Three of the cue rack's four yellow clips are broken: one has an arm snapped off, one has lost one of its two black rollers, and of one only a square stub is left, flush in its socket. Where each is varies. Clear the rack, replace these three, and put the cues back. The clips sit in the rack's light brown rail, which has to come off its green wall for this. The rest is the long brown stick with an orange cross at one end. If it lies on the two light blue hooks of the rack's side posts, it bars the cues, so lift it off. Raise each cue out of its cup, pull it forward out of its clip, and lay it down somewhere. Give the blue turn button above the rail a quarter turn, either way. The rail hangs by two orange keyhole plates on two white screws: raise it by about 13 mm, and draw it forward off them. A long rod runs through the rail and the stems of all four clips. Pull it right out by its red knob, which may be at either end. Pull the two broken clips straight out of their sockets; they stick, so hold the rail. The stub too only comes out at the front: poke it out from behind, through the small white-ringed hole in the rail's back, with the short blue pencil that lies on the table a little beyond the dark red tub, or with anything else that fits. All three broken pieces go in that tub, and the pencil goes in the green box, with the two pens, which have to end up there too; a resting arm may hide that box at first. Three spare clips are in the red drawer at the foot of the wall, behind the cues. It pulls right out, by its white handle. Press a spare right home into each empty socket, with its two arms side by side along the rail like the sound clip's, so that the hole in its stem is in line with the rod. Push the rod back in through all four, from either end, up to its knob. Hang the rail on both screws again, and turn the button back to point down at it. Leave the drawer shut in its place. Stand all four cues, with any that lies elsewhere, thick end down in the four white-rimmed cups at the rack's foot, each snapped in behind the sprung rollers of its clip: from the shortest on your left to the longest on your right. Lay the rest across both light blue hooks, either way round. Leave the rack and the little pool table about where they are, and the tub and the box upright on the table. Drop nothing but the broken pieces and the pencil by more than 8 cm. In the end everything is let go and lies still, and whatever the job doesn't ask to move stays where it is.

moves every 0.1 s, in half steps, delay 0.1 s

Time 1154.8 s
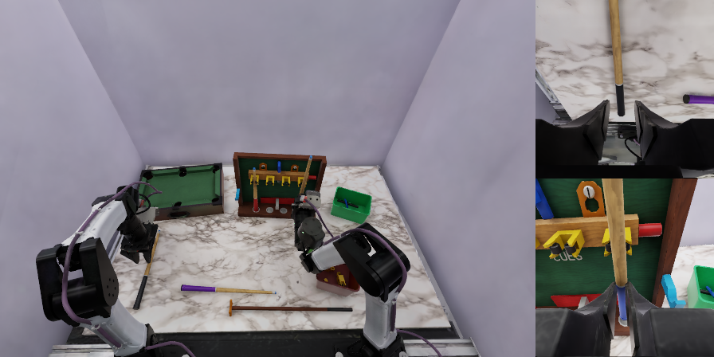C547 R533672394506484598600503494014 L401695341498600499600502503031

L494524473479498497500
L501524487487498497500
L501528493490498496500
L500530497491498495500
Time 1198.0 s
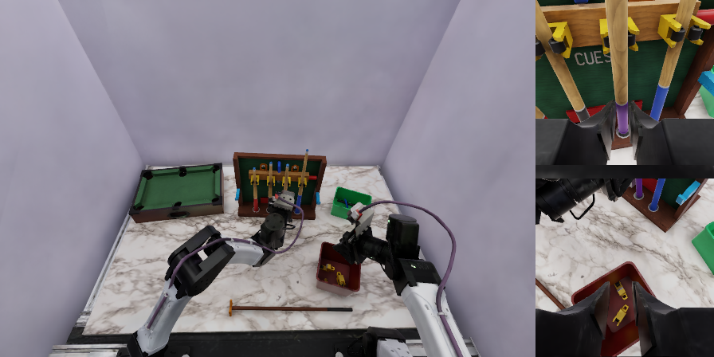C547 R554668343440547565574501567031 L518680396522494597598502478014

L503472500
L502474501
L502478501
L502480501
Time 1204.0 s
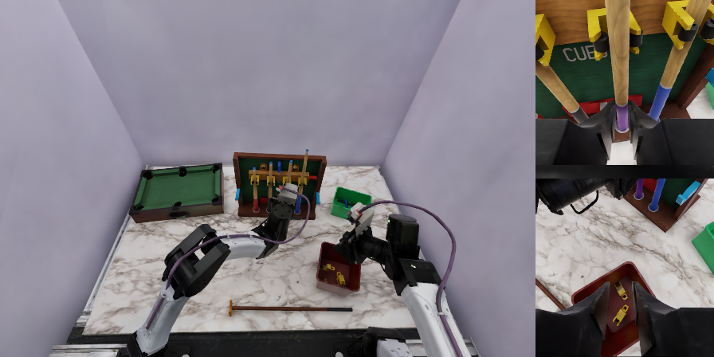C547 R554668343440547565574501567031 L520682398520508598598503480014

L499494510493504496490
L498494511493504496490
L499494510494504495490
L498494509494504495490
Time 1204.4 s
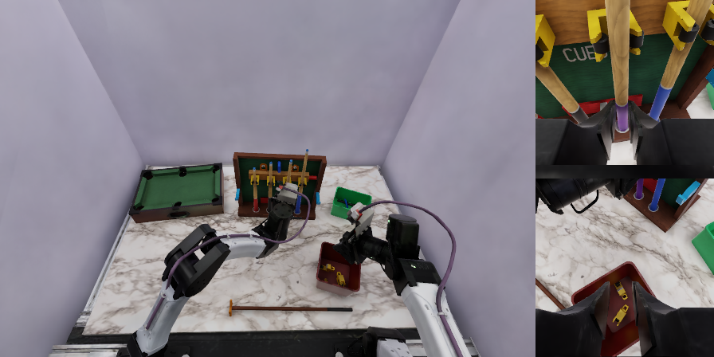C547 R554668343440547565574501567031 L520682398520509598598502480014

L498494509495504496490
L498494509495504496490
L499494507494504498490
L500494503
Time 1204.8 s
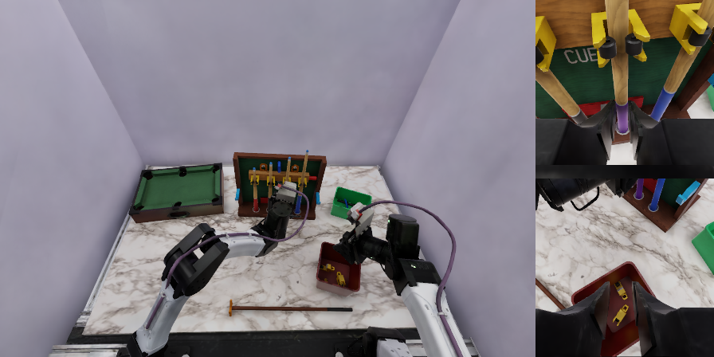C547 R554668343440547565574501567031 L519682399521509597598501479014

L503494497
L501494496
L500494497
L500496497
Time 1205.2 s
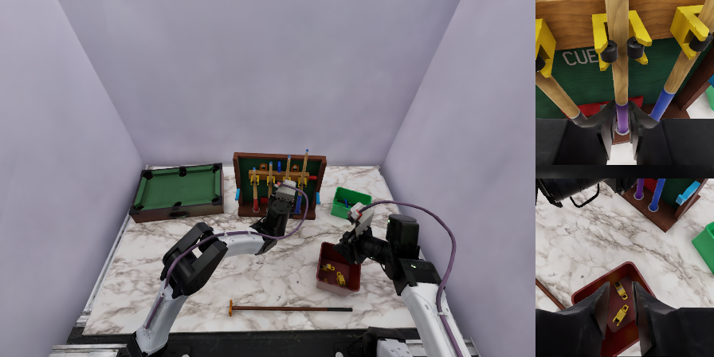C547 R554668343440547565574501567031 L519682400522511597598500478014

L498494499
L498494499
R499500502 L497496500503498500518
L497496500503498500518
L497494500503498500517
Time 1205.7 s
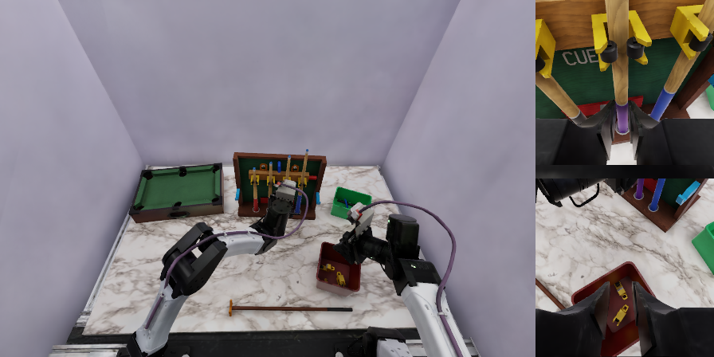C547 R554668343440547565574501567031 L519682400522512597598500478022

L496496502
L497496500
L497496500
L487484475505496494500
L477472450508492491500
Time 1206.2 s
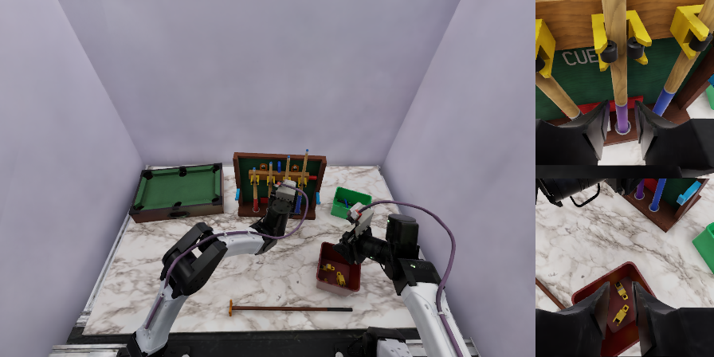C547 R554668343440547565574501568031 L519682400522512597598500478031

L477472450508490491500
R500518484492502485500 L480476438505496491500
R502536467483502471500 L480490432500500494500
R494542455478500462500 L453510427490504502500
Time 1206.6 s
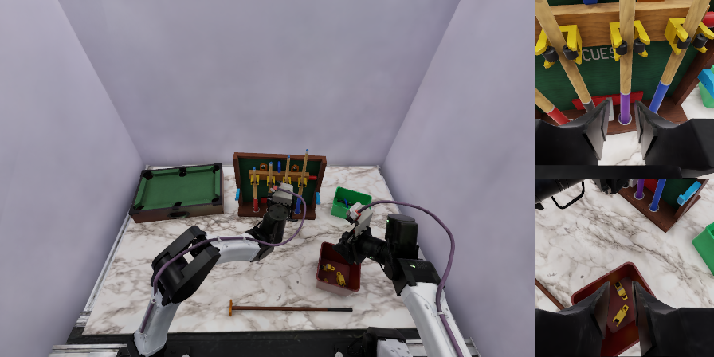C547 R553669343441549564573500568031 L516678392521509597598499480031

R495538451479500457500 L440508432489506504500
R500524460483500461500 L444504446489508504500
R496514465488498463500 L440508453488508505500
R491510468489498467500 L436520455483508507500
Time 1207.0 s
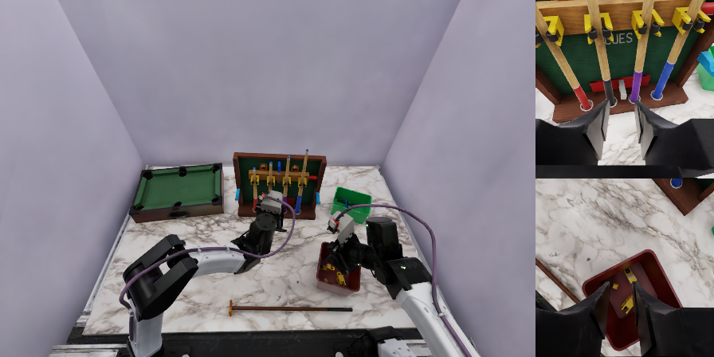C547 R549675336447564556569494572031 L507674381523510597597498478031

R479510466489494467500 L423534454479508511500
R491508476491500476500 L441538467482506511500
R489508477490498478500 L444536467479508511500
R484506476490496481500 L444542461477510514500
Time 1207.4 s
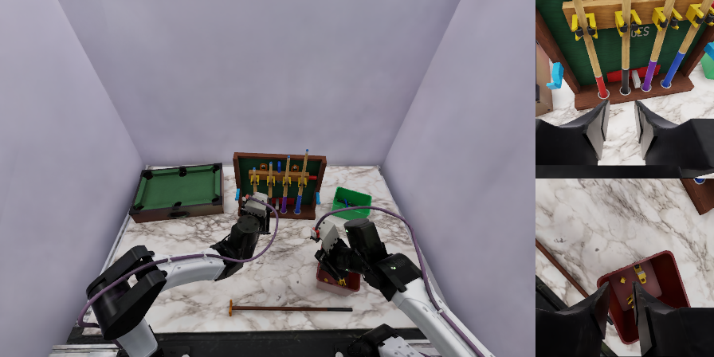C547 R543676331451572549561488579031 L497671376525514596597499475031

R468504469490488478500 L427552449471510517500
R474502475490490484500 L441546461477508514500
R480504474492492482500 L442546460475508513500
R481506473490492481500 L442554457473510516500
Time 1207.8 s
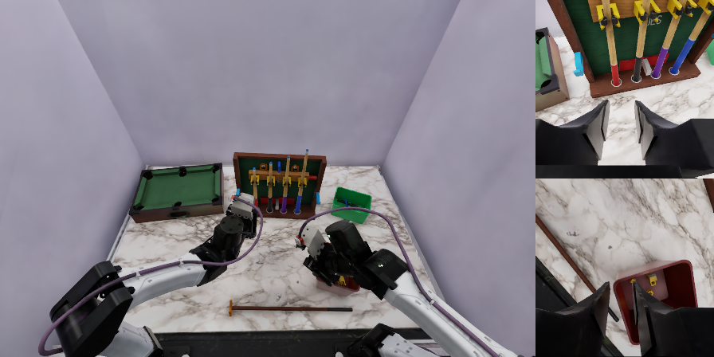C547 R537678327453578541551487585031 L487669371527520594596500473031

R471510466489486479500 L426564445467512519500
R477506472490488484500 L440556456471510517500
R486510474490492481500 L442548454471512515500
R490512472492492479500 L442552451468512515500
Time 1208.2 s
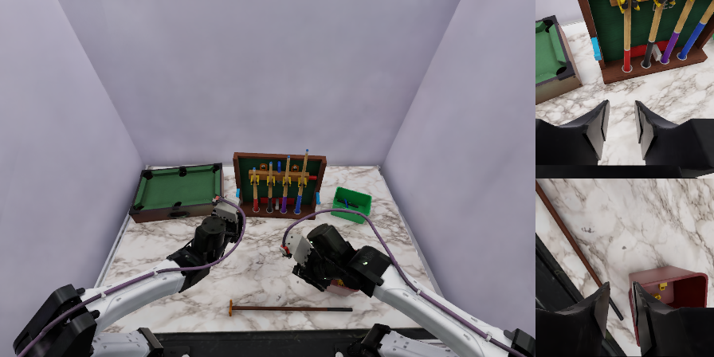C547 R531680322455584532541487590031 L477669365529527592595500470031

R482514469490488475500 L427558441466514518500
R491512474492492479500 L442556454470510516500
R496514478492494479500 L445546454473512513500
R497514476491492476500 L446544455473514513500
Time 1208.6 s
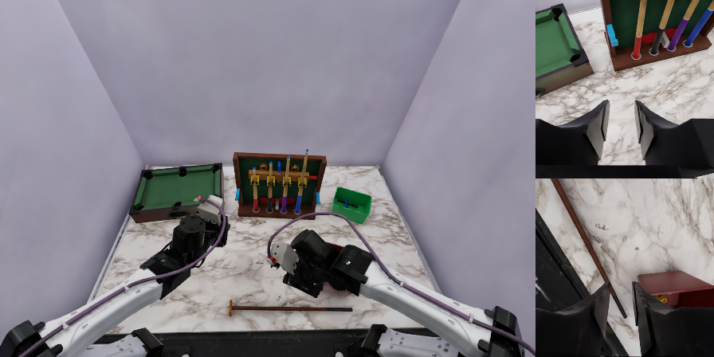C547 R527683318461589524532488594031 L467667360531533589595499468031

R490518470490488475500 L434538450471514512500
R489522467490486472500 L426518457478512507500
R495524469490486472500 L432512462481512507500
R497522473490486472500 L436508467482512505500
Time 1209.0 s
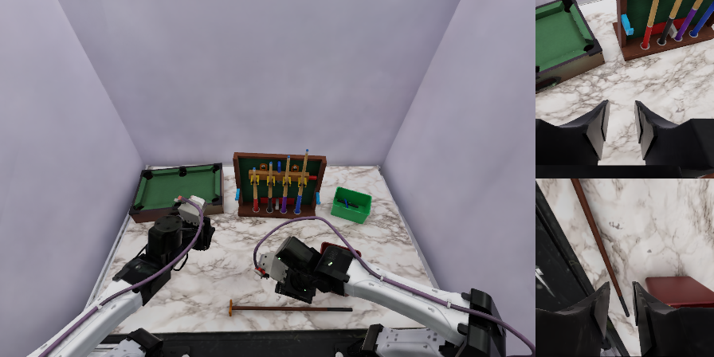C547 R523687313468593517522490597031 L455664355531536588594499467031

R502514483493490478500 L459512474482512505500
R506514484493490478500 L460498478486512504500
R508516485493486475500 L458488479487514502500
R505520483491482474500 L445480478489512504500
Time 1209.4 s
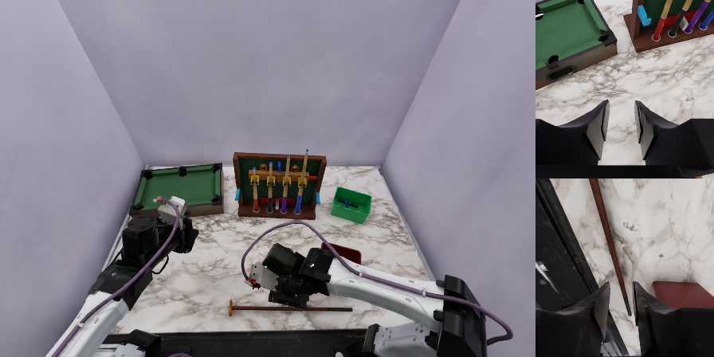C547 R521691310476596510515494599031 L444661351531539587594498467031

R506516487494484476500 L454484483490510502500
R511518488494484476500 L460488478487514502500
R514514491493484478500 L463498478485516502500
R511514494493484478500 L458500479482516503500
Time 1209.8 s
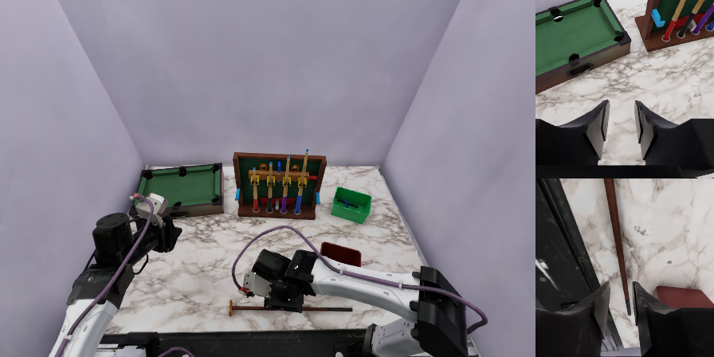C547 R519695308484599504507497600031 L434655349529539587595499468031

R514514493493486478500 L462500483485514502500
R515508492495488482500 L483508485484518500500
R511506496498490487500 L493510496489510498500
R508504499498492490500 L495514509490504496500
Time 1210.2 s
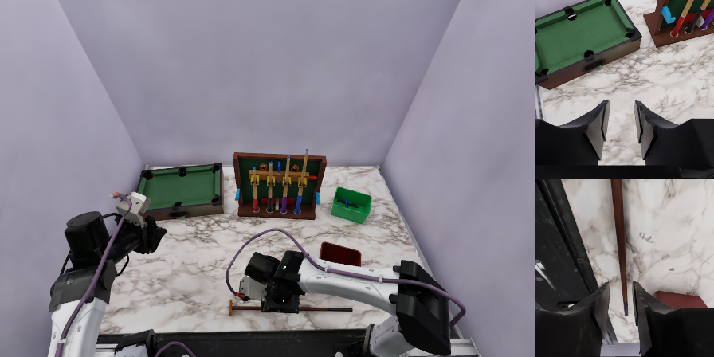C547 R518698307489599501502499600031 L426651346528540587595502468031

R506506502499494492500 L492510515491498498500
R506508502501496493500 L488506519494496498500
R505504504501496496500 L487506521494494498500
R509504502500498494500 L488506519494496498500
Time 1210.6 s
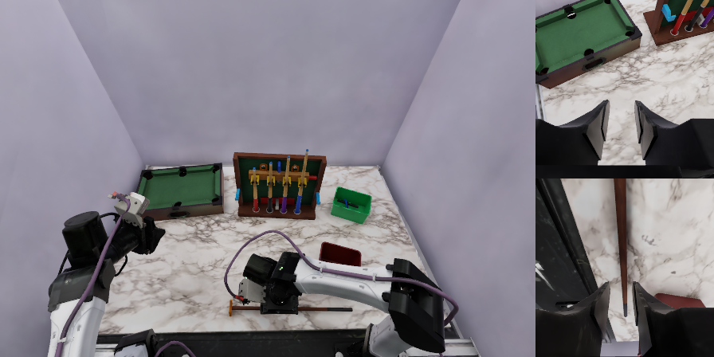C547 R518700307491600500500500600031 L425651346528541587595502468031

R516508500499498492500 L490506520494496498500
R521512497498500490500 L491506519494496498500
R522512496498500490500 L491504519495498496500
R522510496498500490500 L493504517
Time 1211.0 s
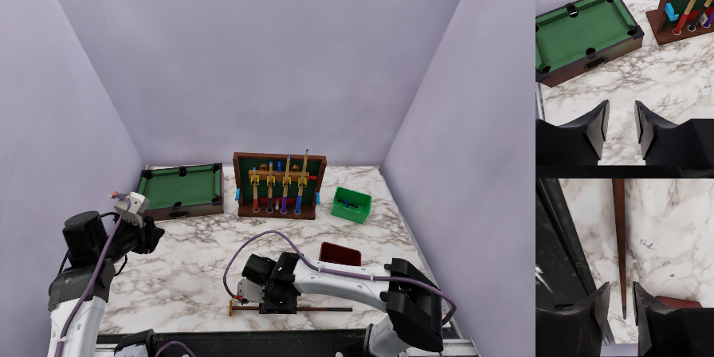C547 R517700307491600501500499600031 L424651346527541587595502470031

R527510494496500489500 L494504519495498496500
R527508494498500487500 L497504516
R527508494498500487500 L501502511
R527508494498500487500
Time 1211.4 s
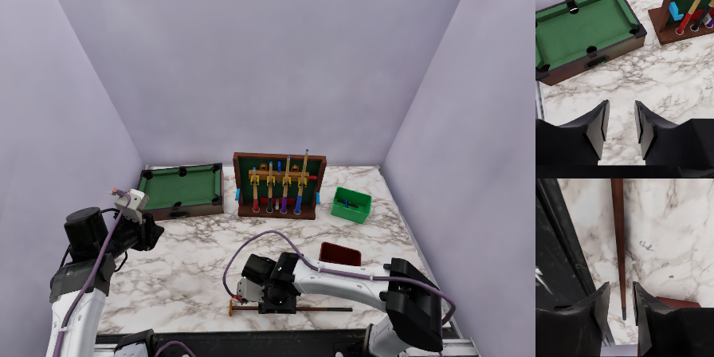C547 R517701307490600501500499600031 L423653348526544586596500471031

R527508494496500489500 L503494500
R524506494498500490500 L501494498
R520502496498500493500 L500496497
R511500499
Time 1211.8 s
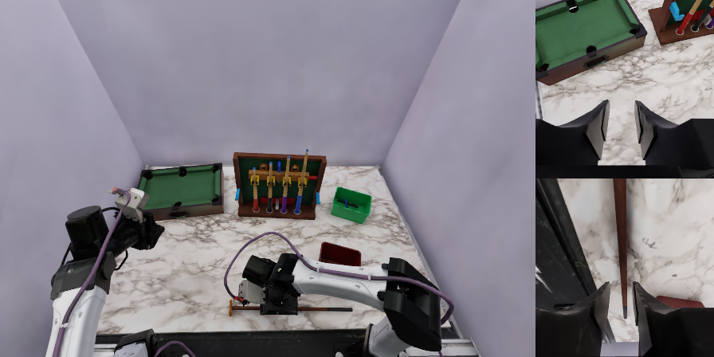C547 R518702307493600500500500600031 L423653349526544586596499471031

R504498501
hold
hold
hold
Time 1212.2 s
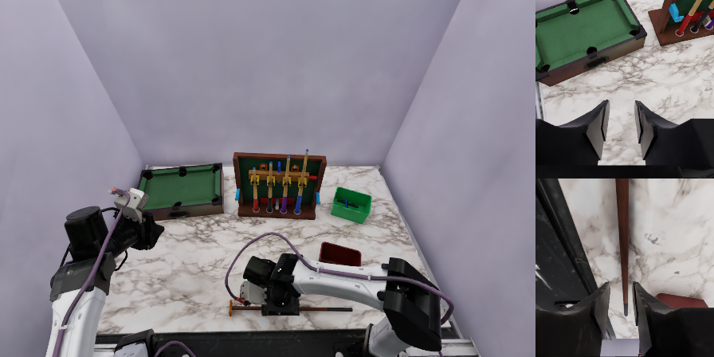C547 R520702306495600500500500600031 L423652348526543586596500471031

hold
R486512509503498505500
R478520516505500510500
R477524517505500510500
R478530516503500508500
R482530514503502508500
R487526512503502505500
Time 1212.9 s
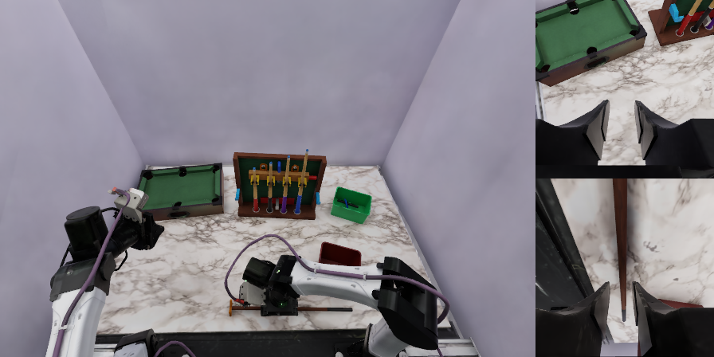C547 R519705307494600500499500600031 L423652348526543586596500471031

R493522508
R495518506502502501500
R500518503
R502516501498502499500
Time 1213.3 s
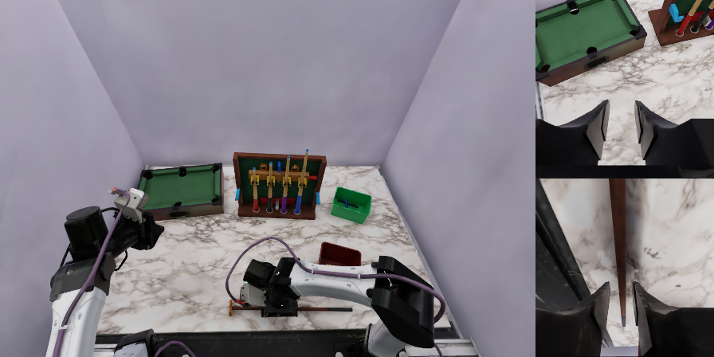C547 R519708307494600500499500600031 L423652348526543586596500471031

R504516501
R500512503
R497508503
R493504505
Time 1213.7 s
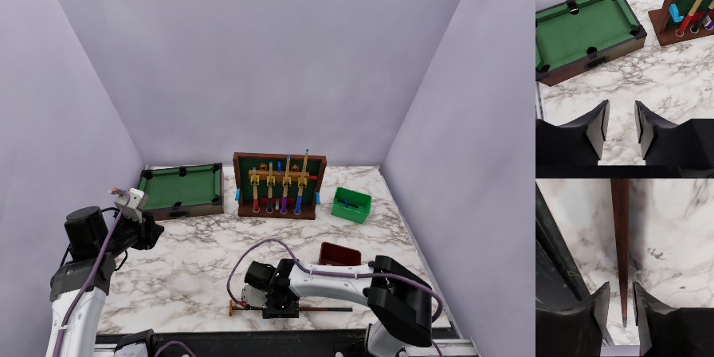C547 R520709307496600499499501600031 L423652348526543586596500471031

R492504506
R492504506
R493504505
R493504505
R496502502
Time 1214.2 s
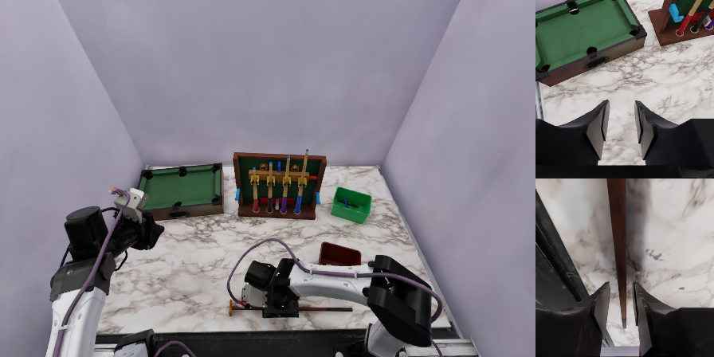C547 R520710307495600500499500600031 L423652348526543586596500471031

hold
hold
hold
hold
